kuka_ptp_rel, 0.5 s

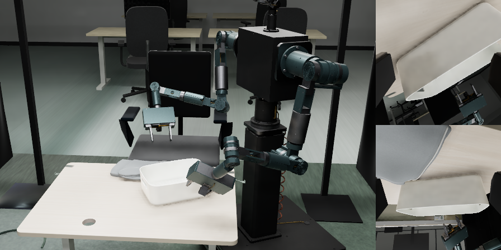R joints -82 114 125 -105 18 116 72, 437 -203 128, 10 69 -72, -99 14 -1, 80. L joints -98 -90 81 -105 -49 105 -69, 448 304 124, 12 -74 -66, 84 -29 47, 74. Camera 994 1672 909, -32 -88 -34, -94 35 0

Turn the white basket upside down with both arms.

R: PTP_REL {A1 -7.25, A2 -0.70, A3 -5.04, A4 3.69, A5 14.31, A6 -10.27, A7 24.81}
L: PTP_REL {A1 3.15, A2 -3.17, A3 -10.92, A4 3.39, A5 -6.84, A6 -1.72, A7 -5.17}
L: GRIP(80.0)
